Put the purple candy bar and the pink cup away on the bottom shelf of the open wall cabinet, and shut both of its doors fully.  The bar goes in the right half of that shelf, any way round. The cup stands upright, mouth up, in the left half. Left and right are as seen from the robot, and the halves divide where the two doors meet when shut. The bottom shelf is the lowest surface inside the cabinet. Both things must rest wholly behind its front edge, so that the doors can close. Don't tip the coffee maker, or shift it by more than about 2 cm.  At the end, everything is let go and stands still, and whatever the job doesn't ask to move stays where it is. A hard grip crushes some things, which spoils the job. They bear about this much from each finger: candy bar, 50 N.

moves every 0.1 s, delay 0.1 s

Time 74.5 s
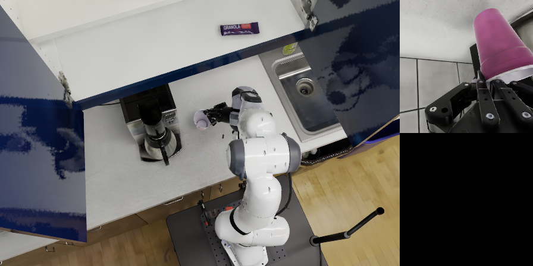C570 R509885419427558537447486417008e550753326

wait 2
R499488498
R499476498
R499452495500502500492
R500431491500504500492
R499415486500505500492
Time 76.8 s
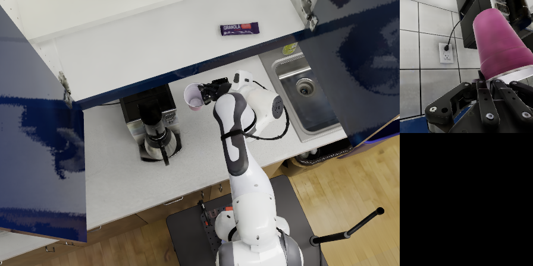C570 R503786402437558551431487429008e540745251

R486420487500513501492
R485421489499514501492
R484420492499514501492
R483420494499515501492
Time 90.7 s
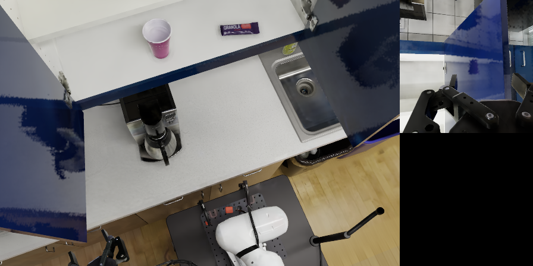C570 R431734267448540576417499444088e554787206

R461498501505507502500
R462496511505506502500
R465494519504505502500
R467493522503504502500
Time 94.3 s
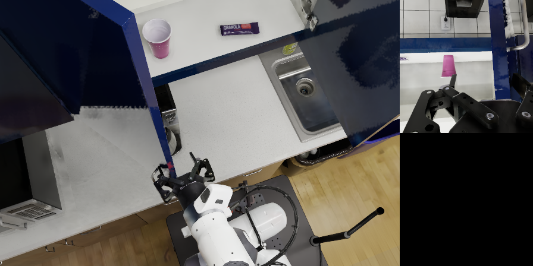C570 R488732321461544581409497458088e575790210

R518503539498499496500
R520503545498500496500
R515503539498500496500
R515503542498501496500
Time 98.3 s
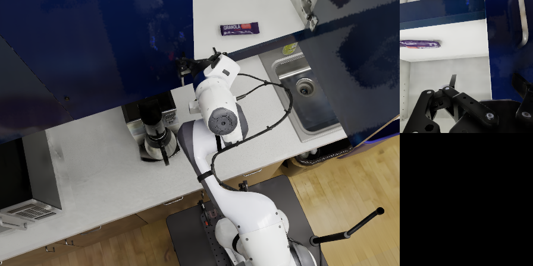C570 R502732404484549586401498483088e551747245

R490505510
R490505509
R490505509
R490505509
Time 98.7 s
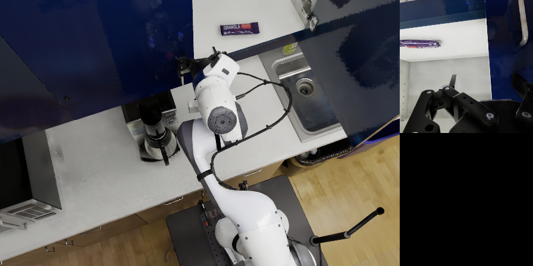C570 R502732404484549586401498483088e550747246

R490506509
R490506509
R490506509
R501500506499501499500e498497507
R530486496500503497500e503502496
R574467479501506495500e510511480
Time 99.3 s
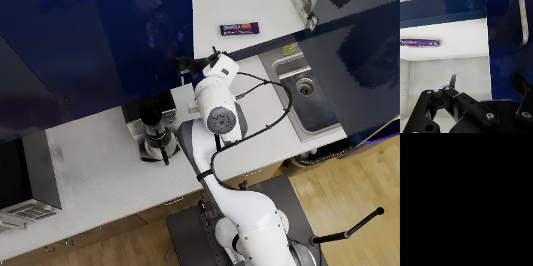C570 R502732404485548586401499483088e551747245

R624452451501508493500e519523460
R603463451500506494500e517522463
R622466424499505494500e522534450
R637479401498504496500e526546442
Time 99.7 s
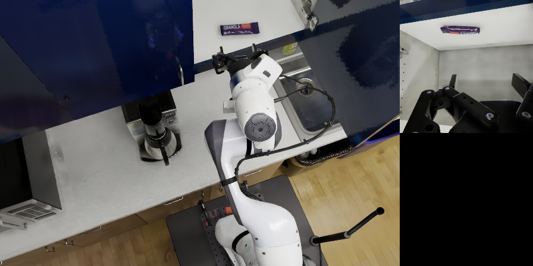C570 R534717396495545589400502493088e554751238

R606491421497502496500e521537456
R619504403498499498500e525549451
R618522392497496500500e527558450
R587526419497495500500e521545464
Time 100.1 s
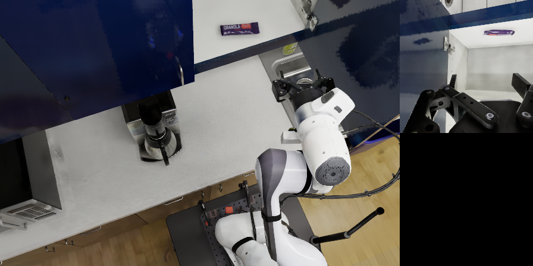C570 R578710366501544590400503499088e561765222

R584538413498492502500e523553464
R572548419498490502500e522555469
R564554426498489502500e521553474
R545547445499489501500e518543481
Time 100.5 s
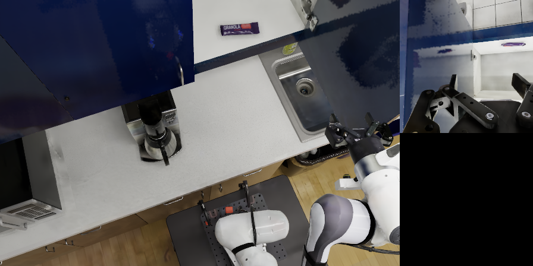C570 R604718342497543590400500497088e565778213

R520533471499490500500e513527490
R502521493497492499500
R493515507496494498500
R492513513495495498500
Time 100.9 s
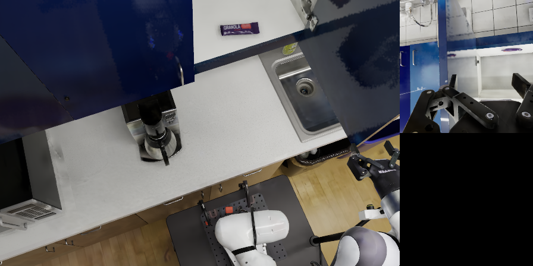C570 R614725328492540591400497492088e568789208

R492512513496495498500
R493511512496495498500
R495509510497496498500
R497505507498497499500
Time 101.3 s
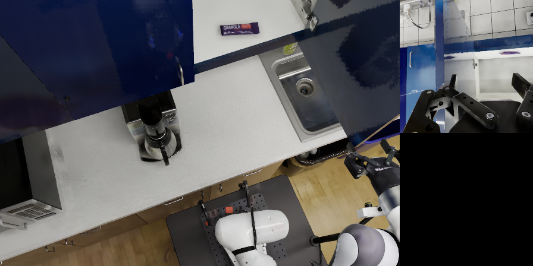C570 R612727331490543590401499489088e569788208

R500502503
hold
R502500498
R503500497
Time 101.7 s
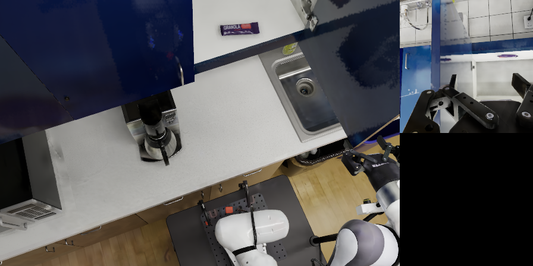C570 R612728332488544589401499487088e569788209

R502500497
R502499498
R501499498
hold
hold
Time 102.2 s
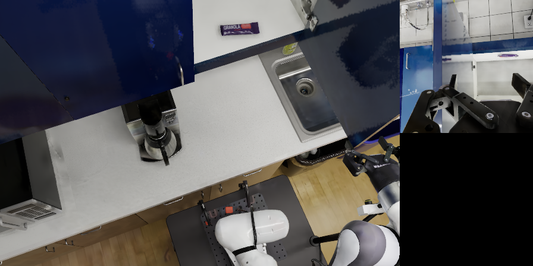C570 R612728332489544589401499488088e570788209

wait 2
R513500506500498500500
R527500511500497500500
R539500517500495500500
R534498517500496500500
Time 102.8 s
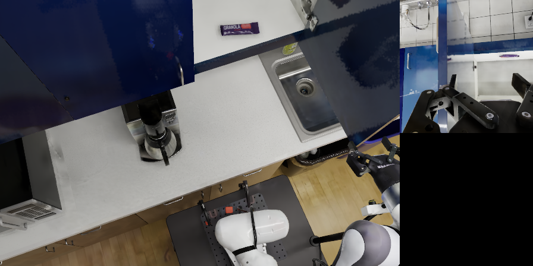C570 R616729332488543589401499487088e571787209

R531496526500496500500
R530496532499496499500
R532496538499497499500
R516496543
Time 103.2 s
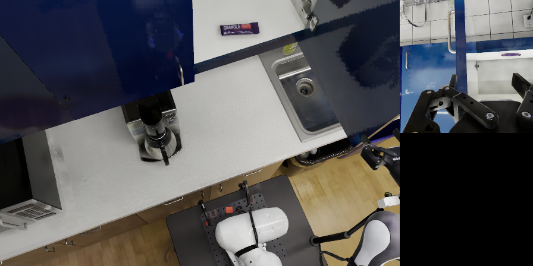C570 R626729339481543588402498480088e579784215

R499495546
R493494536
R483495522500503498500
R473495509500504499500
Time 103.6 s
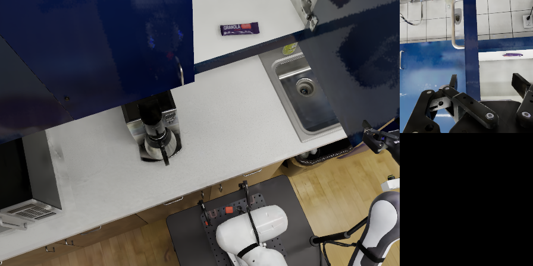C570 R626729349479544587403498478088e583780219

R461495499499504499500
R454497494499505500500
R454498492499504500500
R450499492499503501500
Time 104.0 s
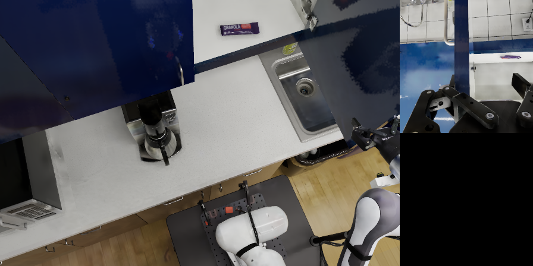C570 R615728348483547586402501480088e579779217

R448500493
R445502493499501502500
R455503495
R453503496499501502500
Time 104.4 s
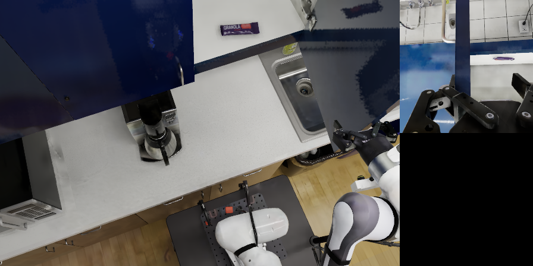C570 R603727346484549586402501481088e573779214

R451503497498501502500
R447503498498501502500
R455503498
R454504500498501502500
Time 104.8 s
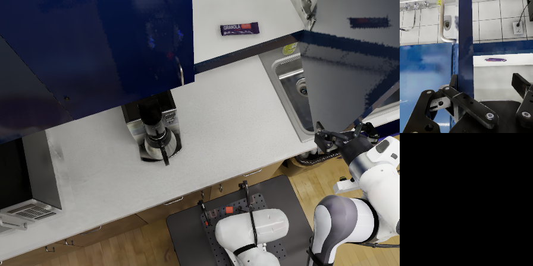C570 R590727346484551584402501481088e569780213

R453504501498501502500
R449504501498500502500
R457504501
R455504503498500501500
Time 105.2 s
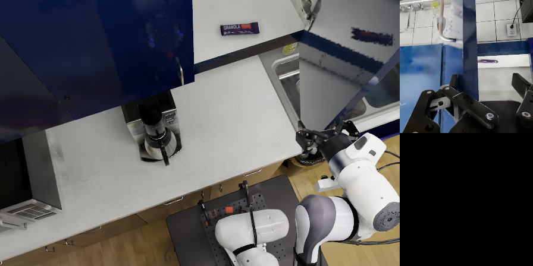C570 R578727347483553583402501479088e567780212

R455503505
R451503507498501501500
R459502506
R458501510499501502500
